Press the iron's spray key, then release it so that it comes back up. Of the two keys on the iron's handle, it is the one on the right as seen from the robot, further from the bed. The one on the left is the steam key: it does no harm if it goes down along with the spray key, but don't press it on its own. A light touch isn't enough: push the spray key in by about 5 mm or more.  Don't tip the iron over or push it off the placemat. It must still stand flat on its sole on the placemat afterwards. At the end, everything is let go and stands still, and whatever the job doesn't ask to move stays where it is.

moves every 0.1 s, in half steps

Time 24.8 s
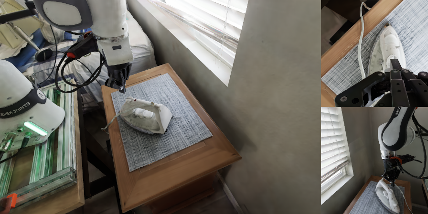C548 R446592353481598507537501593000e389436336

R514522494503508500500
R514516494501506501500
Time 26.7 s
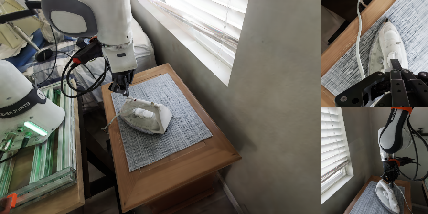C548 R448596352481598508541500591000e395437337

R494518516
R494520516
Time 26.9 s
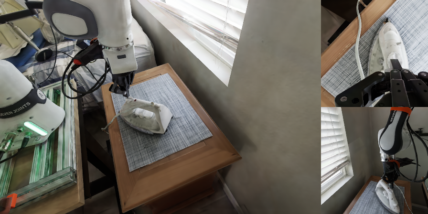C548 R448597352481598508541500591000e396438337

R494520516
R495516514
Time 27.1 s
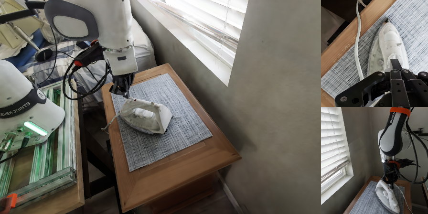C548 R448598352481598508541500591000e397438338

R496516513
R498514514
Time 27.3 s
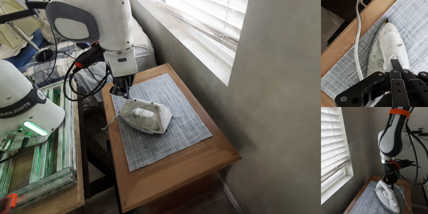C548 R448599352481598508541500591000e399438338

R498514514
R498514514
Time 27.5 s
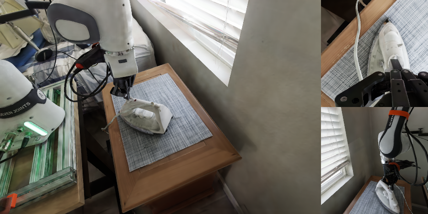C548 R448600352481598508541500591000e400439338

R498514514
R499512513
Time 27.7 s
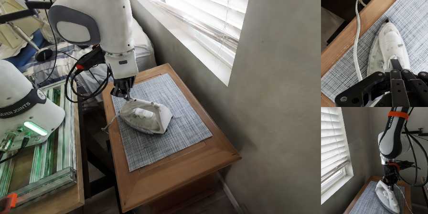C548 R448601352481598508541500591000e401439338

R499512513
R499512513
